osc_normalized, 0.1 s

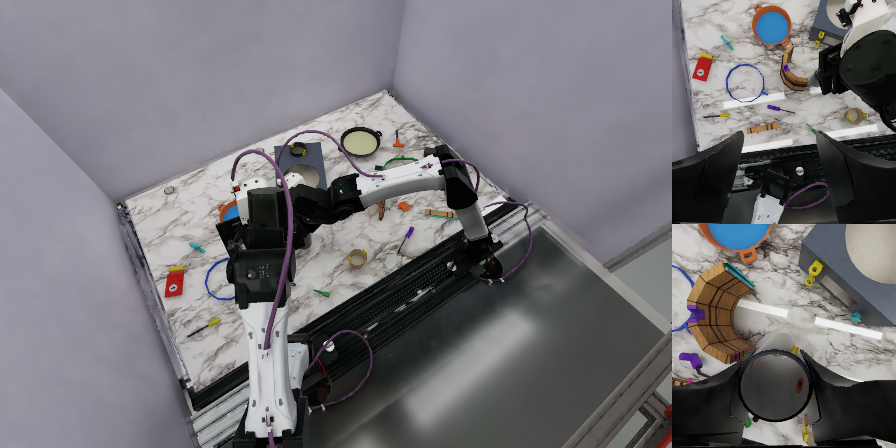R 306 119 128, 67 23 -70, 30 -95 -2, 50. L 184 252 327, 75 -9 -65, -11 -99 0, 84. Camera -183 311 940, 45 -29 -85, -54 -84 0

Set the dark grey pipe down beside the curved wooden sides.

[0.001, -0.002, -0.015, -0.003, 0.004, 0.006, 0.08, 0.000, 0.000, 0.000, 0.000, 0.000, 0.000, -1.00]
